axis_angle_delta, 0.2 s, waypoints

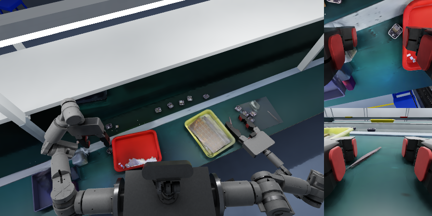R 548 -523 22, 88 45 -14, 45 -89 -1, 106. L 377 426 122, -3 0 -100, -2 -100 0, 106. Camera -115 13 1293, 53 -1 -85, -5 -100 -2

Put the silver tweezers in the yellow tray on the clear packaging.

right position: 0.1 0.0 -0.2; rotation: -0.53 -0.30 -0.80 0.2; gripper: 10.6
left position: 0.2 -0.1 0.1
